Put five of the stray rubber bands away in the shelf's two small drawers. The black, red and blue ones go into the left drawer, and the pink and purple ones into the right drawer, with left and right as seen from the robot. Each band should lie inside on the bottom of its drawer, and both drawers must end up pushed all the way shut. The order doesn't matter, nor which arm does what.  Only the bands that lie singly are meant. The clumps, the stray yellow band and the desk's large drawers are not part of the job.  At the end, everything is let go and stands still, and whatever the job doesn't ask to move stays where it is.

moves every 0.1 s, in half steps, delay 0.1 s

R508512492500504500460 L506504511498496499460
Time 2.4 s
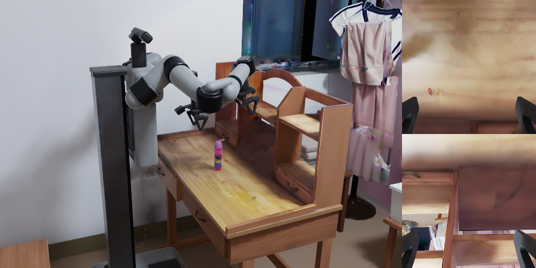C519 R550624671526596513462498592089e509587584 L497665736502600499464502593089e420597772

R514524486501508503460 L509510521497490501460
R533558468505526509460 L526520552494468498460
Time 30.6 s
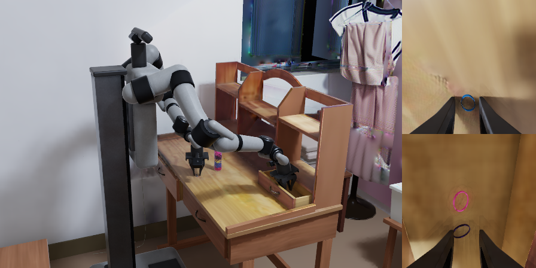C519 R591701638523597510589475537024e506620591 L497704683500600500400500496017e458626747

L499500502500500500489
L497500501500500500489
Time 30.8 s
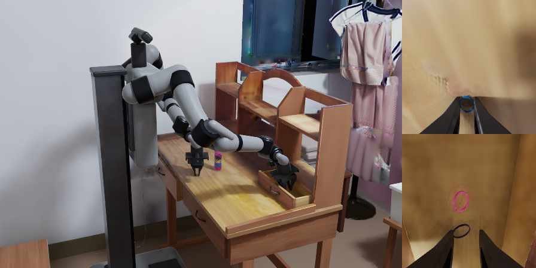C519 R591701638523597510589475537024e506620591 L497704682500600500400500496012e458626747

L498500499500500500489
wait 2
L500488500
L498476499
L501458529
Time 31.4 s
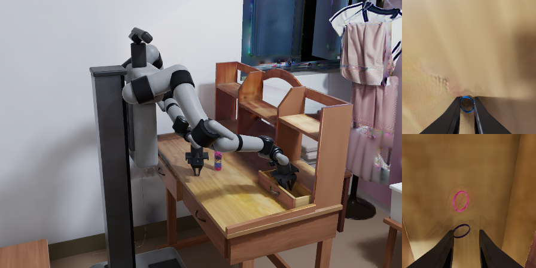C519 R591701638523597510589475537024e506620591 L497703682501600500400501496012e458626748

L501446561501496498490
L499456612503492497490
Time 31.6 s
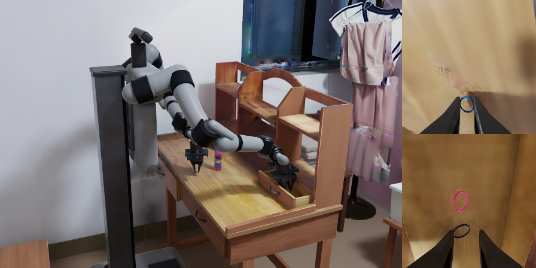C519 R591701638523597510589475537024e506620591 L497698685501600499400501496012e456622751

L498466636502490494490
L497476654503486493490
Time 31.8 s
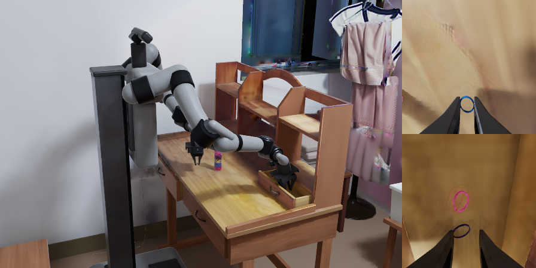C519 R591701638523597510589475537024e506620591 L497694695503600499400503494012e450616757

L494480651503484493490
L496484646503484493490
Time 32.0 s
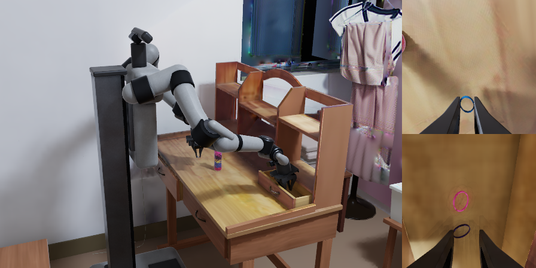C519 R591701638523597510589475537024e506620591 L499691711507600500401507489012e439609764

L502484642503484493490
L518480641504484491490
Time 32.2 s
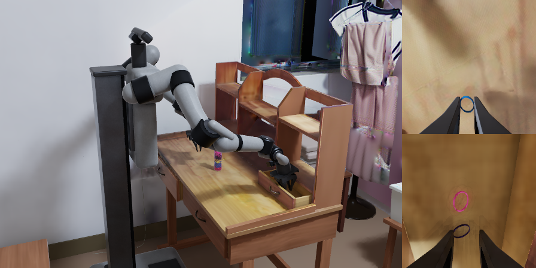C519 R591701638523597510589475537024e506620591 L499690725510599501402510484012e431602768

L526480636505484489490
L537482636506482490490
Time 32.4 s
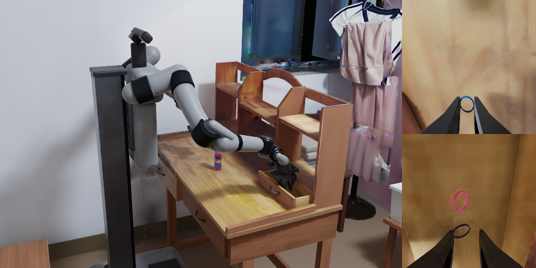C519 R591701638523597510589475537024e506620591 L502687739514599502403515479012e426597770

L545484633506482492490
L558482628504486491490
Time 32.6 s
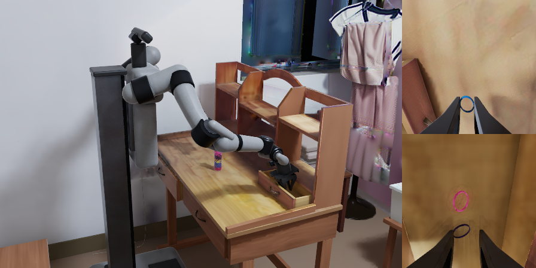C519 R591701638523597510589475537024e506620591 L507685752518598505405518473012e424594770

L566480622504488491490
L569498615503488493490
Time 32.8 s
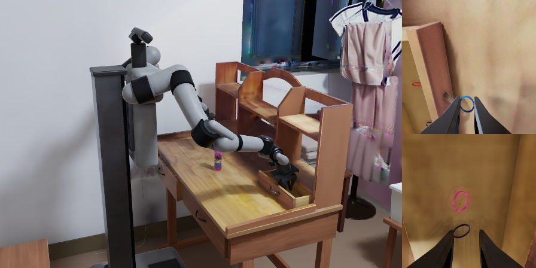C519 R591701638523597510589475537024e506620591 L512684766521598508408522469012e425593771

L575514602500490494490
L560542570499494497490
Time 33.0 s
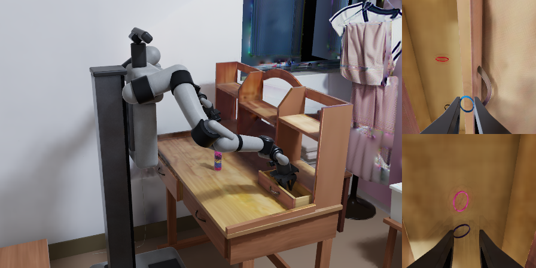C519 R591701638523597510589475537024e506620591 L520683779523597510410525465012e428596771

L545564542
L530572510
